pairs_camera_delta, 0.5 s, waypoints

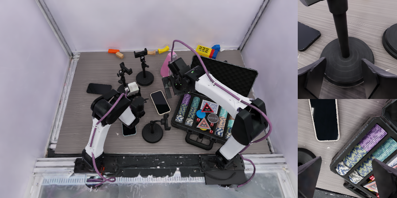R 140 -27 930, -12 7 99, 96 -26 13, 86. L -125 -40 1085, -42 -74 53, 91 -34 25, 61. Camera 965, -3 -50 -87

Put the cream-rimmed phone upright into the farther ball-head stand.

R: position x=-57 y=+30 z=+66 rotation rx=-17.6 ry=+3.2 rz=-5.0 | L: position x=-1 y=+12 z=-69 rotation rx=-1.5 ry=+8.4 rz=+13.2 grip=+9
